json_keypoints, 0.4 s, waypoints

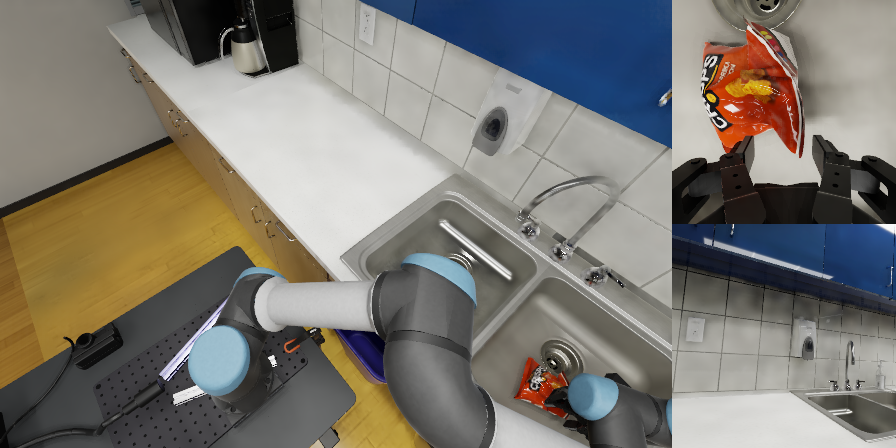R 550 -543 126, 0 21 -98, 0 -98 -21, 51. Camera 72 -271 1036, 37 45 -81, 77 -64 0
{"arm": {"points": [550.5, -568.8, 243.1, 550.1, -508.8, 133.3, 550.4, -577.9, 118.3]}}

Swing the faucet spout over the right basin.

{"arm": {"points": [546.5, -552.1, 334.8, 553.0, -491.7, 224.5, 552.1, -566.4, 209.9]}}
